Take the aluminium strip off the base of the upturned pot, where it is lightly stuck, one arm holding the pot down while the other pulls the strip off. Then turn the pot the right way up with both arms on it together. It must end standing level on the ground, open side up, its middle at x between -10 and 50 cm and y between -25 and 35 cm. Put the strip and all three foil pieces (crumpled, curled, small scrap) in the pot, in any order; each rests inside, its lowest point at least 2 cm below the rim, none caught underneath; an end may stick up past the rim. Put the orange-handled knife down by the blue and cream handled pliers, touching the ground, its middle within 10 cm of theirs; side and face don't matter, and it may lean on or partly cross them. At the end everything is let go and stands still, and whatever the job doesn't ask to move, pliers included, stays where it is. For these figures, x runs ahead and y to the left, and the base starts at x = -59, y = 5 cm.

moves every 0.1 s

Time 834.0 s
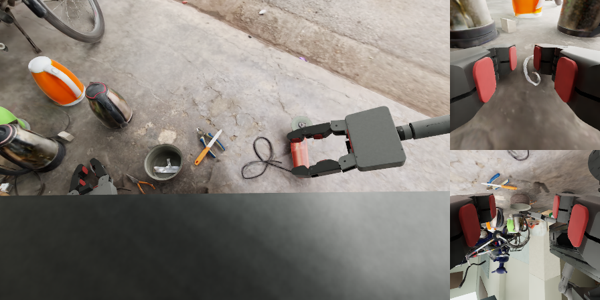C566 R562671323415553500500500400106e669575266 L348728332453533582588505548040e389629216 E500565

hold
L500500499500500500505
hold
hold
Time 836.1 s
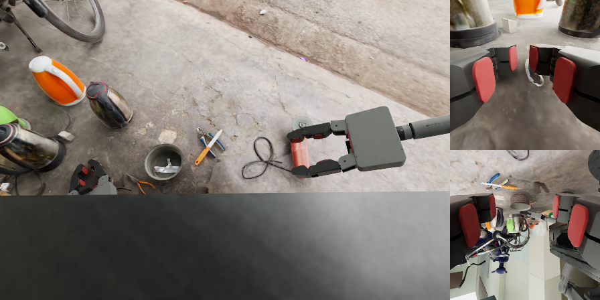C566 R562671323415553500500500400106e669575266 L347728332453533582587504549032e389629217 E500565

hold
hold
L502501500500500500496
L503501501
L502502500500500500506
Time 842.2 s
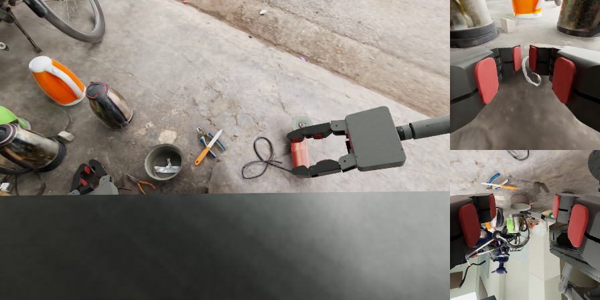C566 R562671323415553500500500400106e669575266 L348728332453532582588505548026e390629217 E500565

hold
hold
hold
hold
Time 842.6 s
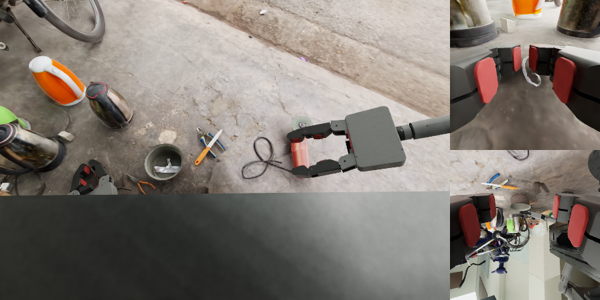C566 R562671323415553500500500400106e669575266 L348728332454532583588504548025e389629218 E500565

hold
hold
hold
hold
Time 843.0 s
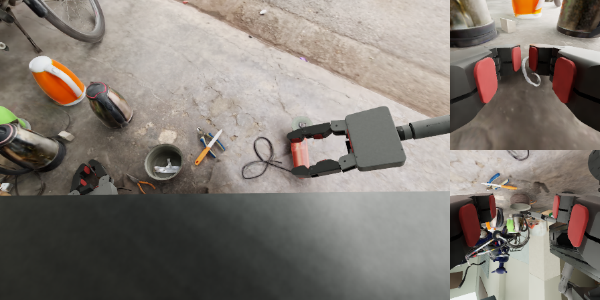C566 R562671323415553500500500400106e669575266 L348728332454532583588504548026e389629218 E500565

hold
hold
hold
hold
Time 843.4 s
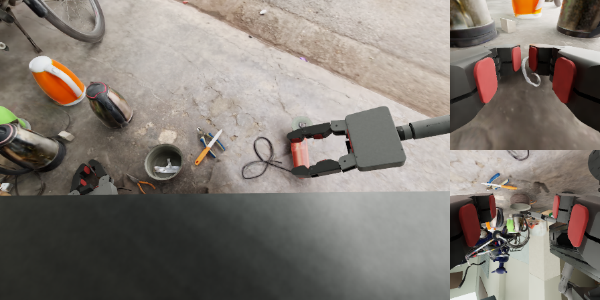C566 R562671323415553500500500400106e669575266 L348728332454532583588504548026e389629218 E500565

hold
hold
hold
hold
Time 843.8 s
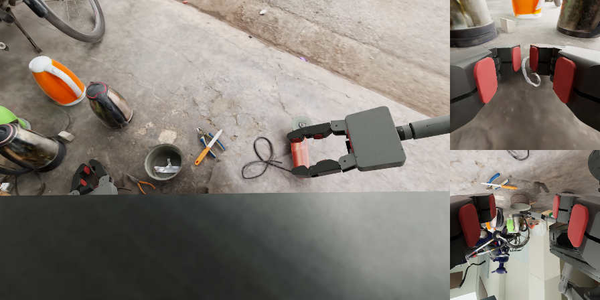C566 R562671323415553500500500400106e669575266 L348728332454532583588504548027e389629218 E500565

hold
hold
hold
hold
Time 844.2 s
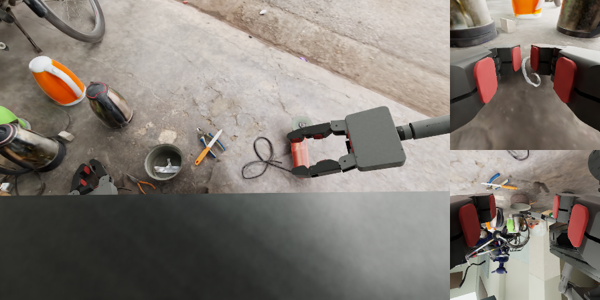C566 R562671323415553500500500400106e669575266 L348728332454532583588504548028e389629218 E500565

hold
hold
hold
hold
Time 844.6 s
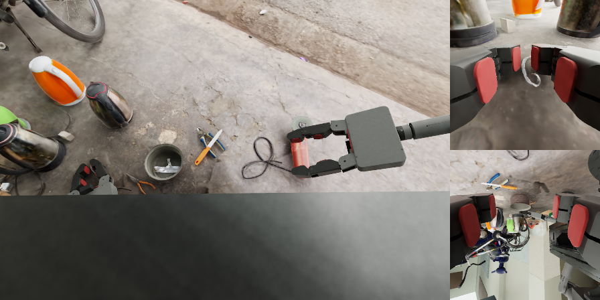C566 R562671323415553500500500400106e669575266 L348728332454532583588504548028e389629218 E500565

hold
hold
hold
hold
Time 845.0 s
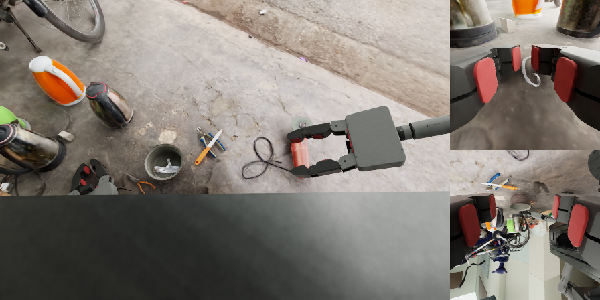C566 R562671323415553500500500400106e669575266 L348728332454532583588504548028e389629218 E500565

hold
hold
hold
hold
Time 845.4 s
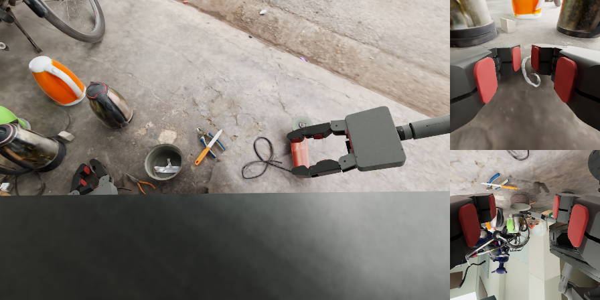C566 R562671323415553500500500400106e669575266 L348728332454532583588504548027e389629218 E500565

hold
hold
hold
hold
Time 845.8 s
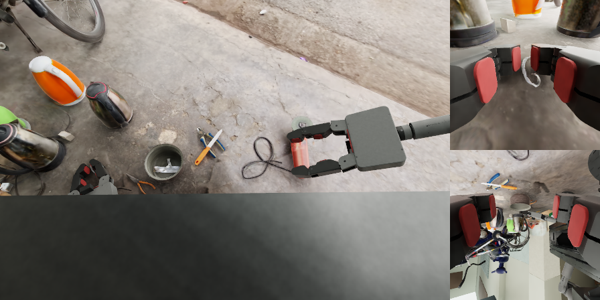C566 R562671323415553500500500400106e669575266 L348728332454532583588504548026e389629218 E500565

hold
hold
hold
hold
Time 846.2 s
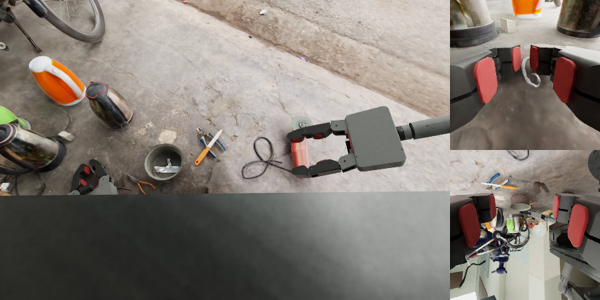C566 R562671323415553500500500400106e669575266 L348728332454532583588504548025e389629218 E500565

hold
hold
hold
hold
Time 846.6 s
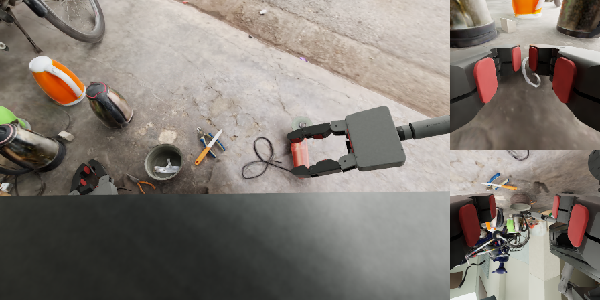C566 R562671323415553500500500400106e669575266 L348728332454532583588504548025e389629218 E500565

hold
hold
hold
hold
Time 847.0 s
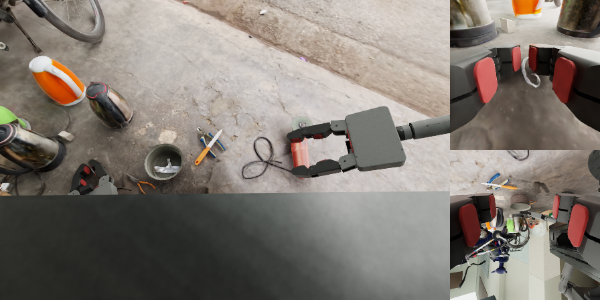C566 R562671323415553500500500400106e669575266 L348728332454532583588504548024e389629218 E500565

hold
hold
hold
hold
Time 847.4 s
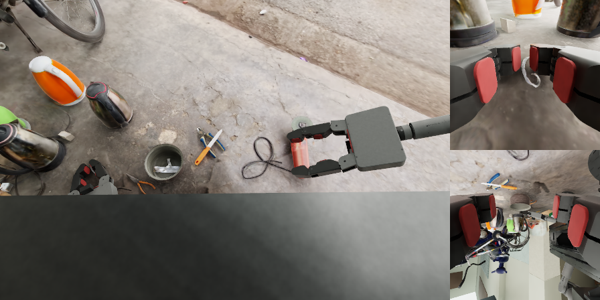C566 R562671323415553500500500400106e669575266 L348728332454532583588504548027e389629218 E500565

hold
hold
hold
hold
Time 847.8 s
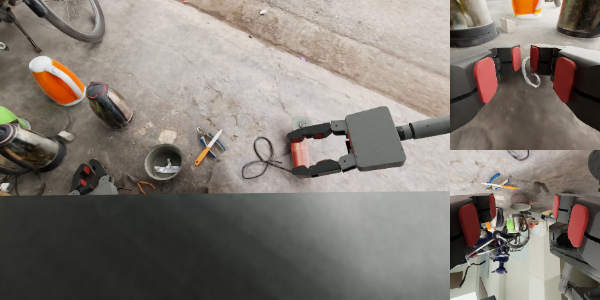C566 R562671323415553500500500400106e669575266 L348728332454532583588504548027e389629218 E500565

hold
hold
hold
hold
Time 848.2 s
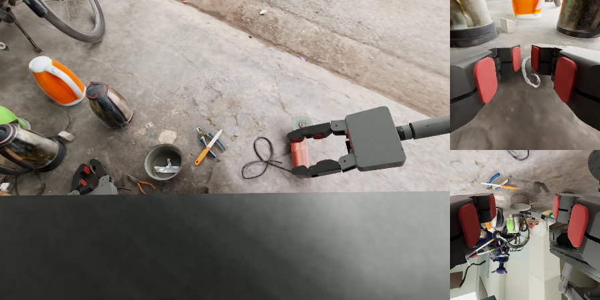C566 R562671323415553500500500400106e669575266 L348728332454532583588504548028e389629218 E500565

hold
hold
hold
hold
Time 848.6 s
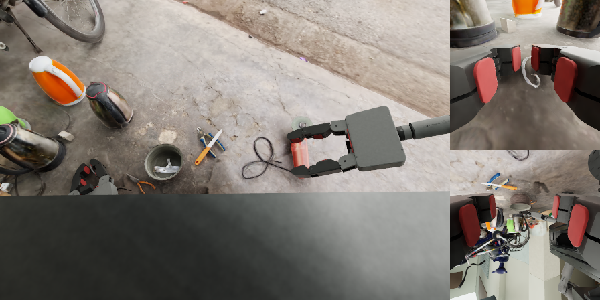C566 R562671323415553500500500400106e669575266 L348728332454532583588504548028e389629218 E500565

hold
hold
L500501499
L499502498499500500496
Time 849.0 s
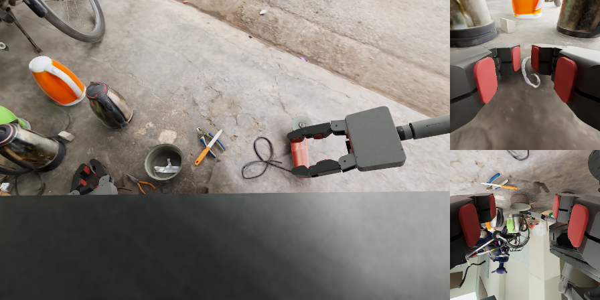C566 R562671323415553500500500400106e669575266 L348728332454532583588503548024e389629218 E500565

L499502498499500500493
hold
L500501499500500500505
hold
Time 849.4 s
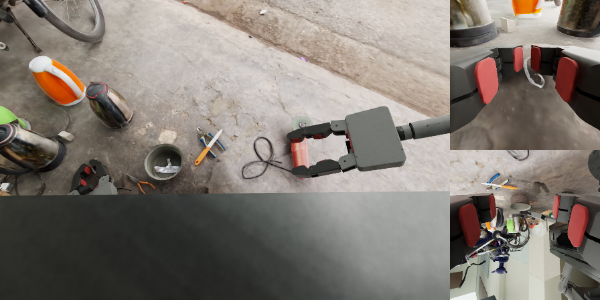C566 R562671323415553500500500400106e669575266 L348729332454532583588504548019e389629217 E500565

L500501499500500500512
hold
L500500500500500500500
L500500500
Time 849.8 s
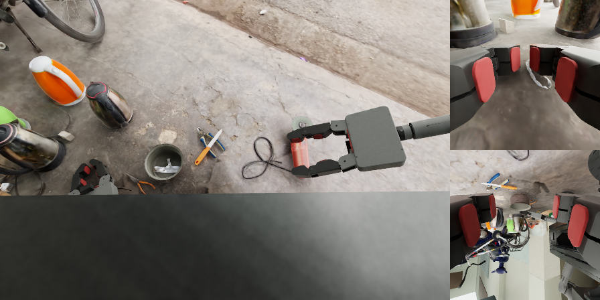C566 R562671323415553500500500400106e669575266 L349728333454532583588503547013e389629217 E500565

L500498501500500500508
L500500500500500500519
hold
hold
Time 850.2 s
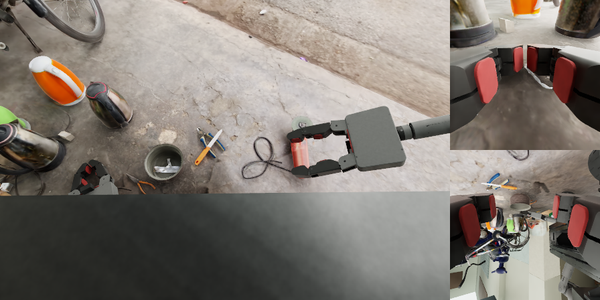C566 R562671323415553500500500400106e669575266 L349728333454532583588503547013e389629217 E500565

L499499500500500500510
L499499500500500500514
hold
hold
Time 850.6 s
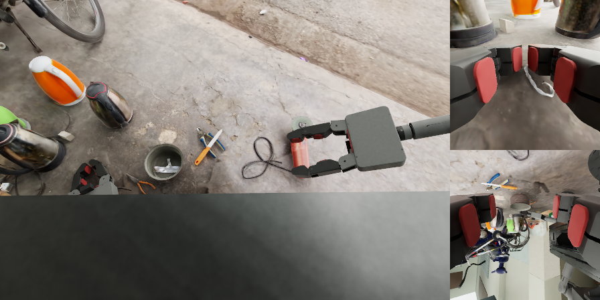C566 R562671323415553500500500400106e669575266 L349728333454532583588503547014e389629217 E500565

L500499501500500500507
L500499500500500500513
hold
hold
